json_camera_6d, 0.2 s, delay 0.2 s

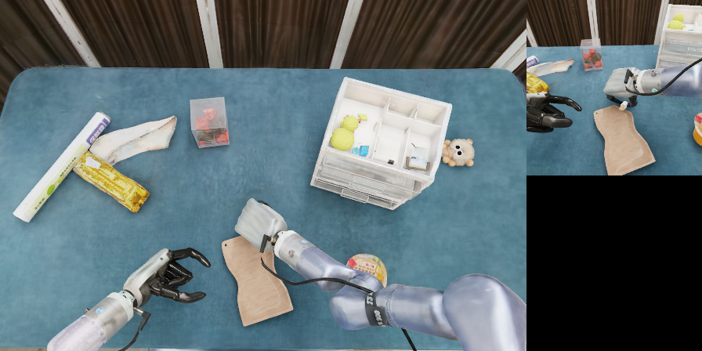R 3 126 841, 5 45 89, -87 -42 26, 15, tips -20 101 110, -38 116 135, -37 82 86, -50 86 73, -62 84 60. L -114 198 704, 100 7 4, 2 -65 76, 60, tips 6 88 127, 22 138 143, 25 85 86, 40 87 72, 54 84 62. Camera 857, 1 -36 -93
{"right": {"position": [0.003, 0.126, 0.841], "rotation": [-0.492, 0.790, -0.366, -0.869, -0.422, 0.258], "gripper": 0.015, "thumb": [-0.020, 0.101, 0.110], "index": [-0.038, 0.116, 0.135], "middle": [-0.037, 0.082, 0.086], "ring": [-0.050, 0.086, 0.073], "little": [-0.062, 0.084, 0.060]}, "left": {"position": [-0.114, 0.198, 0.704], "rotation": [-0.082, 0.759, 0.645, 0.017, -0.646, 0.763], "gripper": 0.060, "thumb": [0.006, 0.088, 0.127], "index": [0.022, 0.138, 0.143], "middle": [0.025, 0.085, 0.086], "ring": [0.040, 0.087, 0.072], "little": [0.054, 0.084, 0.062]}}

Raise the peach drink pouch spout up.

{"right": {"position": [0.020, 0.122, 0.795], "rotation": [-0.519, 0.839, -0.165, -0.855, -0.505, 0.122], "gripper": 0.000, "thumb": [-0.020, 0.101, 0.110], "index": [-0.038, 0.116, 0.135], "middle": [-0.037, 0.082, 0.086], "ring": [-0.050, 0.086, 0.073], "little": [-0.062, 0.084, 0.060]}, "left": {"position": [-0.096, 0.200, 0.704], "rotation": [-0.082, 0.760, 0.645, 0.017, -0.646, 0.763], "gripper": 0.057, "thumb": [0.006, 0.088, 0.127], "index": [0.022, 0.138, 0.143], "middle": [0.025, 0.085, 0.086], "ring": [0.040, 0.087, 0.072], "little": [0.054, 0.084, 0.062]}}
